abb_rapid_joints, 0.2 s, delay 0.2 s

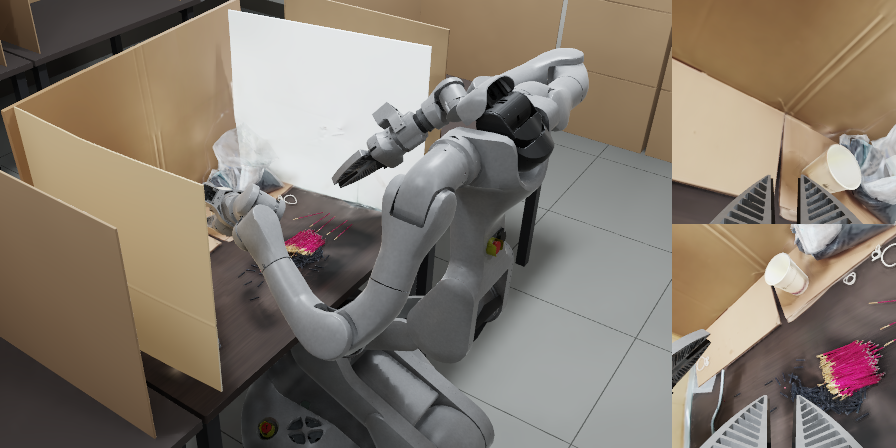R joints -109 -88 18 -168 149 19 -55, 384 -56 232, 63 42 -65, -17 -75 -64, 18. L joints 83 35 -2 -124 -107 42 53, 603 167 164, 77 -33 -55, 8 -80 59, 18. Camera -581 1275 1230, 49 -67 -56, -81 -59 0
T_ROB_R: MoveAbsJ [-108.6,-87.8,18.5,-167.8,148.6,18.9,-55.0], vmax, fine, tool0;
T_ROB_R: g_MoveTo 17.7;
T_ROB_L: MoveAbsJ [83.1,34.6,-2.1,-124.3,-106.8,41.8,52.5], vmax, fine, tool0;
T_ROB_L: g_MoveTo 17.9;

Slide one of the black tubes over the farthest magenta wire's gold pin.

T_ROB_R: MoveAbsJ [-65.8,-80.3,-20.2,-167.5,142.5,2.2,-63.8], vmax, fine, tool0;
T_ROB_R: g_MoveTo 17.6;
T_ROB_L: MoveAbsJ [63.0,40.9,13.1,-108.7,-108.6,51.2,52.8], vmax, fine, tool0;
T_ROB_L: g_MoveTo 17.8;
